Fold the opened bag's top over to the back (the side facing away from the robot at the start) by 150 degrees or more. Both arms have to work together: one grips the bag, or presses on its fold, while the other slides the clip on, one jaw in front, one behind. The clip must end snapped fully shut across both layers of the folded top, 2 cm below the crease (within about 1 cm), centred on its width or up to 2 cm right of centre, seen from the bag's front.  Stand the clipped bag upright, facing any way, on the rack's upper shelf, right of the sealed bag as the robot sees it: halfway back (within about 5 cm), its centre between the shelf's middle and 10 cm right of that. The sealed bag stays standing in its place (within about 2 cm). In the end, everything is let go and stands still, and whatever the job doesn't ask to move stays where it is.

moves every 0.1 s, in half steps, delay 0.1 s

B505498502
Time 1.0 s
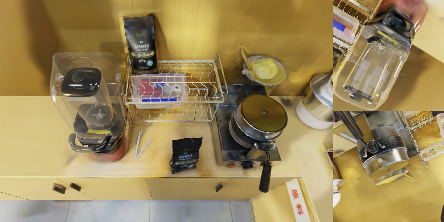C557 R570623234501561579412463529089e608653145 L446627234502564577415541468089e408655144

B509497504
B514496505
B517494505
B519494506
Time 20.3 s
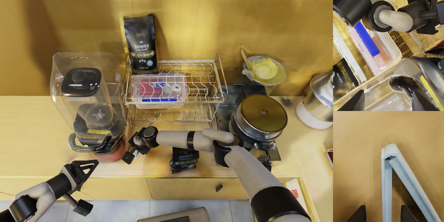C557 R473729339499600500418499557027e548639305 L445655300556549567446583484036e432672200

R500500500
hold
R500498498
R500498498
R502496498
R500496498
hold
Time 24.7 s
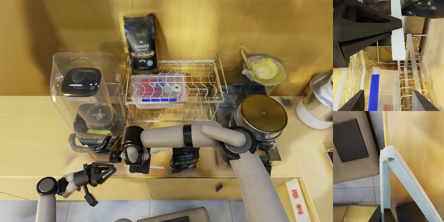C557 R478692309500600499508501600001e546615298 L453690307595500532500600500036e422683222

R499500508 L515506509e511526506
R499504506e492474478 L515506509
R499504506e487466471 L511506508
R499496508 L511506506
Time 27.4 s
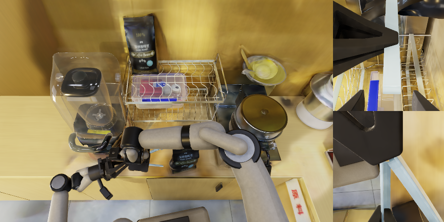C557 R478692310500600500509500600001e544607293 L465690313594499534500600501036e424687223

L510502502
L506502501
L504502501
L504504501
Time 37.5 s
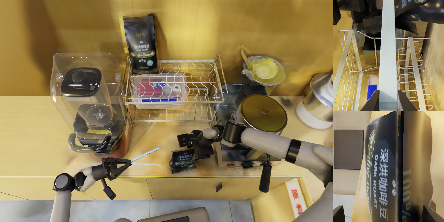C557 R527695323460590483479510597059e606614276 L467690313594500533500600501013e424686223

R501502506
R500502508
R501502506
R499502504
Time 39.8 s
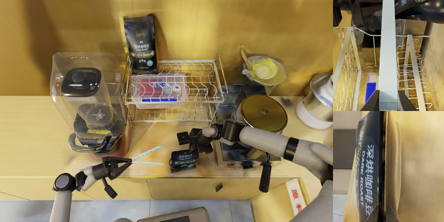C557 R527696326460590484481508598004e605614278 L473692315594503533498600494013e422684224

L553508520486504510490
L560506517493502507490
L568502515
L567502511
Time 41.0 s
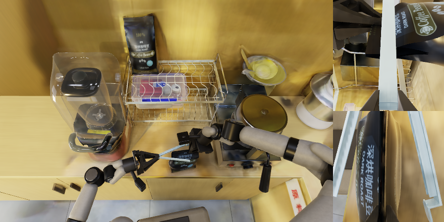C557 R527696326460590484481508598004e605614278 L495694320594508532496599489013e425687228

L518500503
L518502503e513518507
L518502503e513520507
L514500501
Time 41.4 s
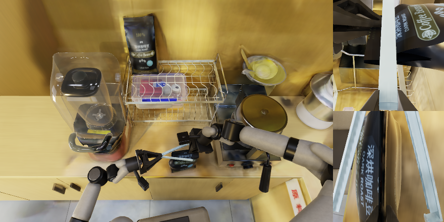C557 R527696326460590484481508598004e605614278 L498694321594508532495599490013e426689229

L508500500
L506504499
L506504499
L504504499
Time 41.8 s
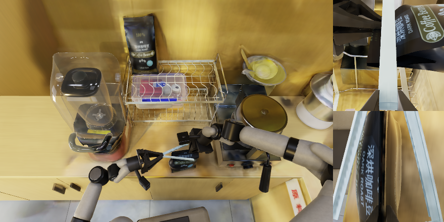C557 R527696326460590484481508598004e605614278 L499693321594508532495599490013e427690229

hold
hold
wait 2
L506502501
L512502502
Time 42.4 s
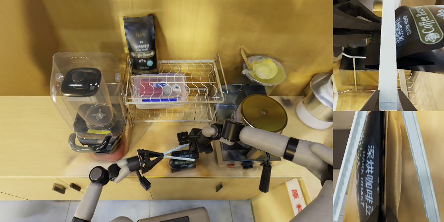C557 R527696326460590484481508598004e605614278 L499694321594509532495599490013e427690230

L512502502
L512500502
L512500502
L510500502
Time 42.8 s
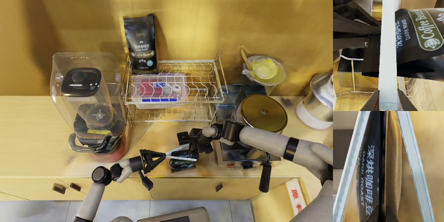C557 R527696326460590484481508598004e605614278 L502694321594508532495599489013e428692230

L510500502
L512500502500502500490
L512498502
L509500504
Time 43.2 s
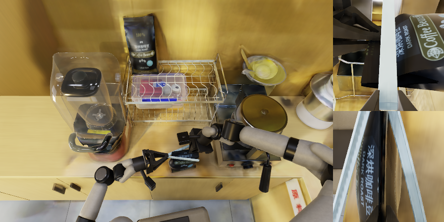C557 R527696326460590484481508598004e605614278 L505694321595508531495599490013e429692230

L509502504
L509502504
L509502504
L509502504
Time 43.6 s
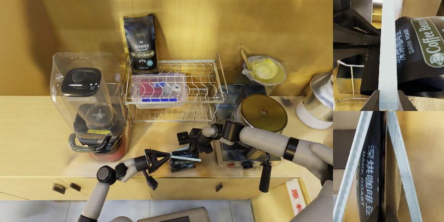C557 R527696326460590484481508598004e605614278 L507694321595508531495599489013e430693231

L509500504
L509498504
L511500504
L500500500
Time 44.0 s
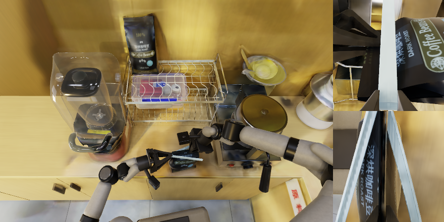C557 R527696326460591485481508598004e605614278 L508694322595508531495599489013e430694232

L500500500
R496502499
R496502499
R496502499500498500516
R496500499500498500516
R498494500500498502513
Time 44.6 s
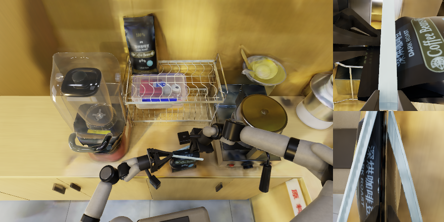C557 R526696326460590484480508598018e605614277 L508694322595508531495599489013e431694232

R506490501
R507486503
R507480507
R505488505
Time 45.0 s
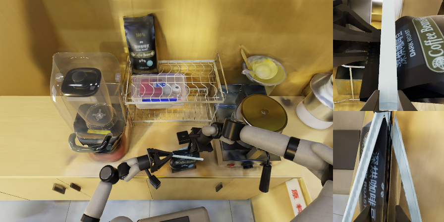C557 R526693326460590483479509597018e605614277 L508694322595508531495599489013e431694232

R506496503
R508500501
R508500501
R506500501
R506502501
R506502501
R504502501
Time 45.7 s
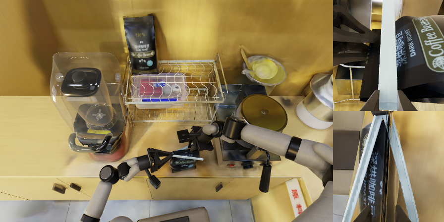C557 R526692326460590484479508598018e605613277 L508694322595508531495599489013e431694232

hold
hold
R504502501498502498540
R504502501498504498540
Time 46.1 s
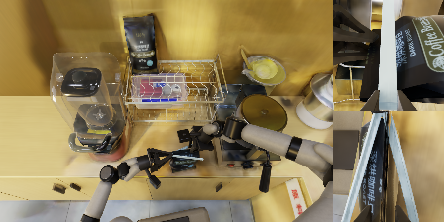C557 R527692326460590484480509598031e605613277 L508694322595508531495599489013e431694232

R502502500500502498540
R500502500500500500539
R500508502502500500528
R498514502502500500513
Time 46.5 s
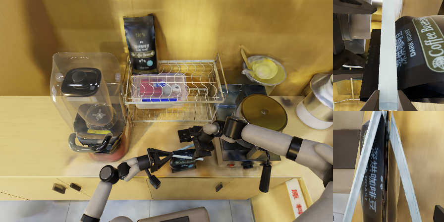C557 R527692326460590484481509598088e605613276 L508694322595508531495599489013e431694232

R498518500
R500522500
R500524500
R498522500
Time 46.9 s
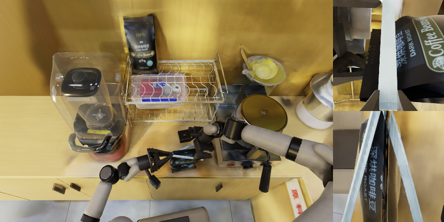C557 R528694326460590484482510598089e605613277 L508694322595508531495599489013e431694232

R496516501
R498512502
R498510502
R499510504
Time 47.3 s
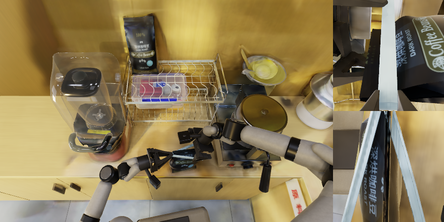C557 R527695326460590484482509598089e605614277 L508694322595508531495599489013e431694232

R500510502
R498508502
R500506502
R500504502
hold
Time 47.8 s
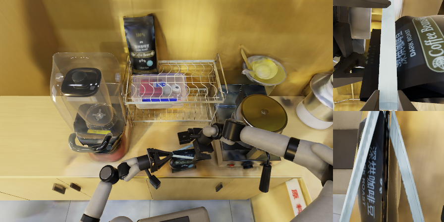C557 R527696326460590484481509598089e605614277 L508694322595508531495599489013e431694232

hold
R500502500500500500460
R500502500500500500460
R500502500500500500460
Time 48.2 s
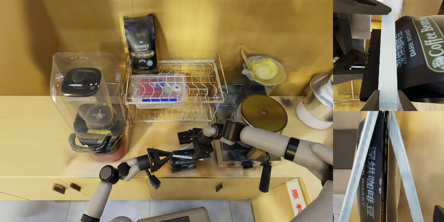C557 R527696326460591484482509598057e605614277 L508694322594509532495599489013e431694232

R498502500500500500460
R498502500498500500460
R498500500498500500475
R498500498498500500492
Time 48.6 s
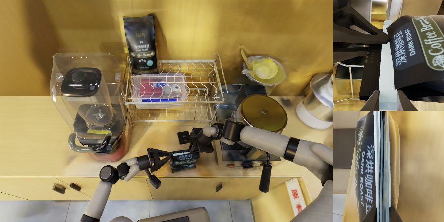C557 R527696326461591485482508598008e605614277 L508694322595509532495599489013e431694232

R498500498500500500493
R498500498500500500493
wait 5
R498500500500500500517 L500502500500500500528
R498500500500500500517 L500502500500500500528
R500500500500500500515 L500502500500500500524
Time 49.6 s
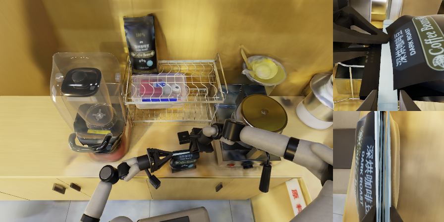C557 R527696326461591485481509598022e605614278 L508694322595508531495599490036e431694232

L500502500500500500506
hold
L500504500
hold
R494498499499500506500 L477502494
R486494497498500512500 L458498486
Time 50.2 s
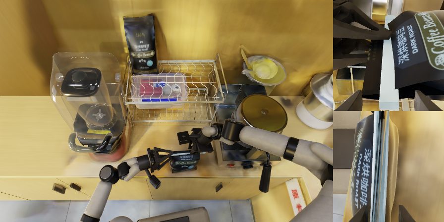C557 R526696325459590484481509598023e605614278 L507694321595509531494599490039e429693231

R484494497497502516500 L447494480
R482492501497502516500 L451494470
R483492503499502514500 L462492466
R487494504500500512500 L471492470
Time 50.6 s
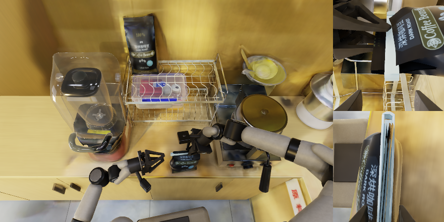C557 R523694324451585481481510598023e606615277 L497692317595509531494599491039e425688226

R491496504500502510500 L479494474
R495498503501502506500 L487496483e497500481
R495498505501502506500 L490498486e501504482
R493496505501500506500 L490498486
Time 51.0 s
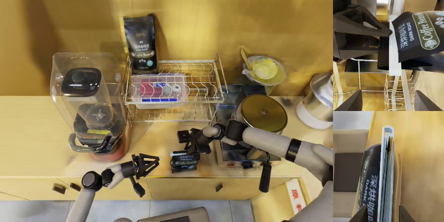C557 R522694324447583481481510598023e607616277 L494690314595508531494599490039e423686223

R493496505501500506500 L490498486
R495496505 L490498488
R497498506501502506500 L490498488
R497498506501502506500 L490496488
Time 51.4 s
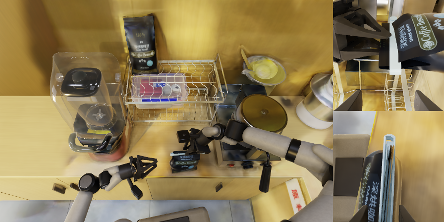C557 R521693324445581480480510597023e607616277 L492690312594509531493599490039e423685221

R497498506 L492496486
R497498506 L496498491
R497498506 L499498496e505510493
R499500506 Le507512495
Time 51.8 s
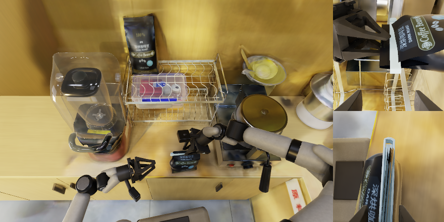C557 R520693324444580480480510597023e607617277 L491689310595509531494599490039e422684219

R499498506
hold
hold
R500502502500500502477
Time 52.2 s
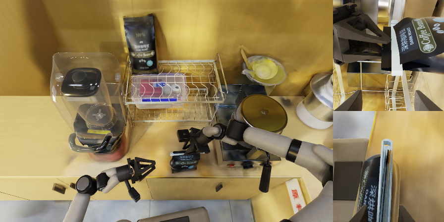C557 R520693324443580481480510598018e607617277 L491689310595509531494599490039e423685219

R500502500500500502477
R502502500500500500489
hold
hold
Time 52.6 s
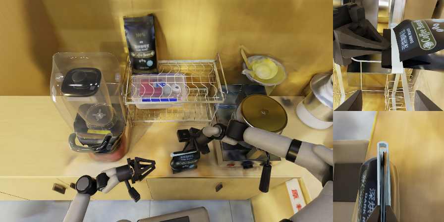C557 R520693324443580481480510598004e608616276 L491689310595509531494599490039e423685219

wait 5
R500458500500502500498
R500414498500506500498
R498380500502510502498
R494374501504512503498
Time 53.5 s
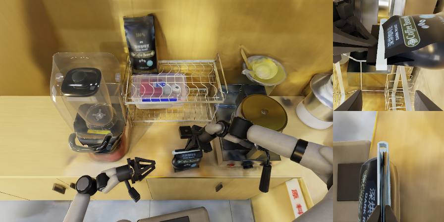C557 R521678325442580484487510599003e608611271 L491689310595509531494599490039e423685219

R501384496502514500498
R501386494502514500498
R497382493502514500498
R497382493502516500498
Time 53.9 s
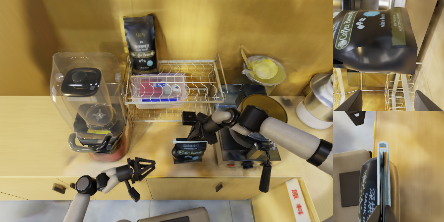C557 R521659325441580490497510599003e608605265 L491689310595509531494599490039e423685219

R499384496502516500498
R500382498502516502498
R499382496502514502498
R496384491502514500498
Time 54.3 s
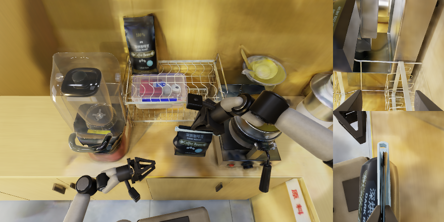C557 R523634325440580500512510599003e605598260 L491689310595509531494599490039e423685219

R495388507502518500498
R494390521502520502498
R494424542500520502498
R494454554500520500498
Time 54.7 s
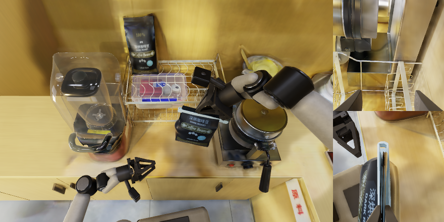C557 R524616331440580509528510596003e600594262 L491689310595509531494599490039e423685219

R497476560500518498498
R498484567502518500498
R497492573502518500498
R498500573500518500498
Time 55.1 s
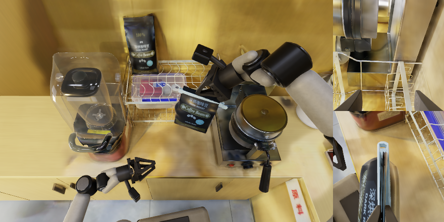C557 R524613343441579516538510592003e594593268 L491689310595509531494599490039e423685219

R498502575500518498498
R496498575502518498498
R495496572502516500498
R493498570502516500498
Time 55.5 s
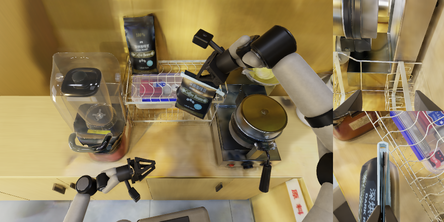C557 R525614358445580524551509586003e586594277 L491689310595509531494599490039e423685219

R495500572500518500498e440498529
R493500568500516500498e432496526
R492500566502512498498
R484500564502508500498
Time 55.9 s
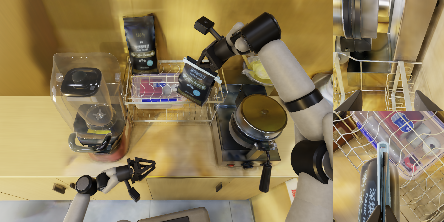C557 R528615375450580532563508577003e573594284 L491689310595509531494599490039e423685219

R481502559502508502498
R483508535
R481512525
R485510526
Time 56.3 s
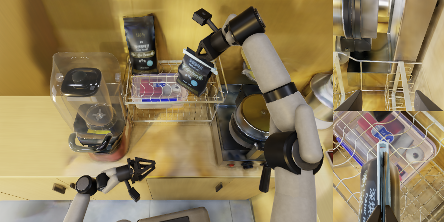C557 R527616384451580534566508574003e563596288 L491689310595509531494599490039e423685219

R491510529
R486514522
R485512515
R486508512
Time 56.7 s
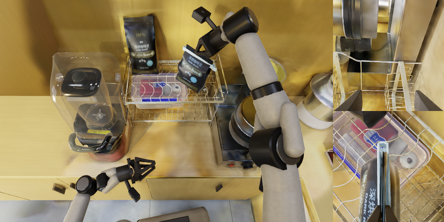C557 R527618388451580535566508574003e558597290 L491689310595509531494599490039e423685219

R488506510
R490506510
R490508510
R490510508
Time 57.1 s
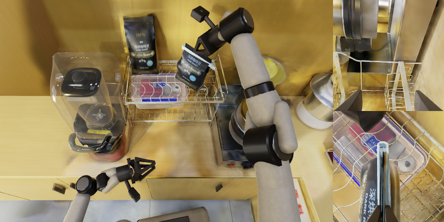C557 R527619391451580535566508574003e556599292 L491689310595509531494599490039e423685219

R487506502
R484500497
R487494495
R489494496
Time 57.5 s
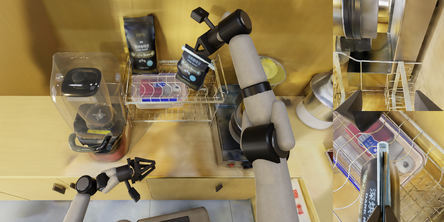C557 R527620392451580535566508575003e556600293 L491689310595509531494599490039e423685219

R491496496
R489498496
R491498496
R496498497
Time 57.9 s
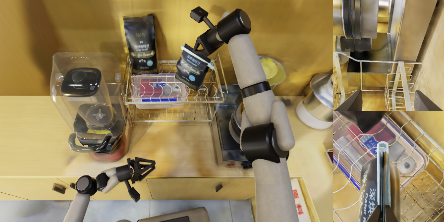C557 R526620392451580534566509575003e556600293 L491689310595509531494599490039e423685219

hold
hold
hold
hold
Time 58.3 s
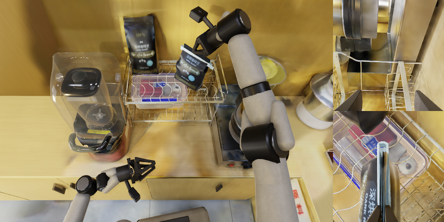C557 R525619391450580534565509575003e556600293 L491689310595509531494599490039e423685219

hold
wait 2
R500506500
R500510500
R503512505
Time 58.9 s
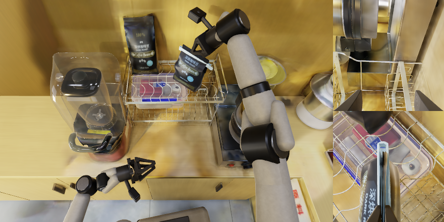C557 R523620390449580532564510577003e555600293 L491689310595509531494599490039e423685219

R513512507
R513514507
R513512507
R513512507
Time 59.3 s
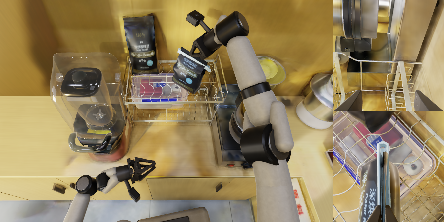C557 R523622390449580532563510577003e555599292 L491689310595509531494599490039e423685219

R513516507
R500500500500500500498
hold
R502504500
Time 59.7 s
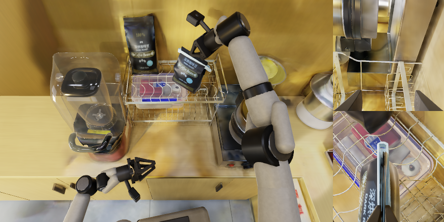C557 R523621390450580534564508577003e556599292 L491689310595509531494599490039e423685219

R502508500
R504508501
R506508503
R504506503
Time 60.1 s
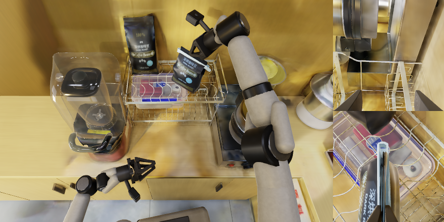C557 R523622390449580533563508577003e555599292 L491689310595509531494599490039e423685219

R504504503
R502506500
R500504500
R500504500
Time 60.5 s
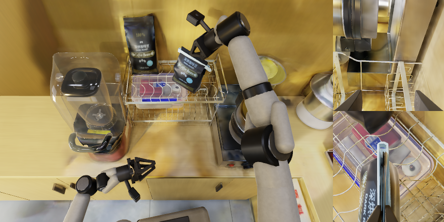C557 R523622390449579533564509577003e555599292 L491689310595509531494599490039e423685219

R502504500
R502504500
hold
hold
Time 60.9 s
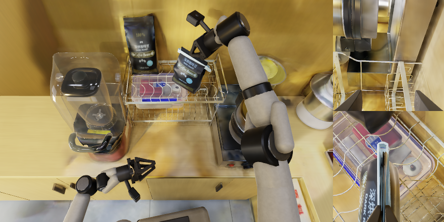C557 R523622390449580533564509577003e555599292 L491689310595509531494599490039e423685219

hold
hold
R500500500500500500540
R500500500500500500540
